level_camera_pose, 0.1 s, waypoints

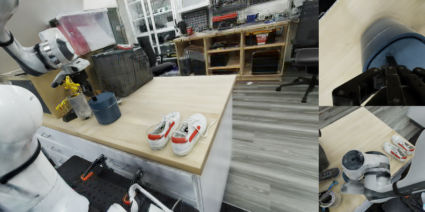R -409 277 739, 8 99 14, -29 -11 95, 0. Camera 431, -10 47 88, 98 21 0
R398569435508599514471489595000

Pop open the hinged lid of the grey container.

R398573436508599515472488595000
